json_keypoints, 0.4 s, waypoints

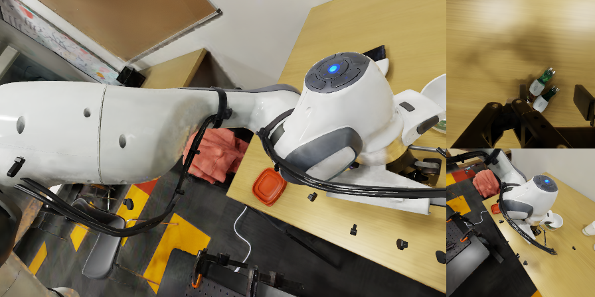R 451 -402 72, -3 1 -100, 15 99 0, 56. Camera 239 -514 631, 37 72 -59, 26 -69 -67
{"arm": {"points": [454.8, -403.2, 192.1, 445.5, -439.7, 72.0, 456.7, -364.9, 72.3]}}

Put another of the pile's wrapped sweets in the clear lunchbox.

{"arm": {"points": [460.2, -410.4, 135.7, 460.1, -448.5, 15.8, 460.1, -372.7, 15.7]}}
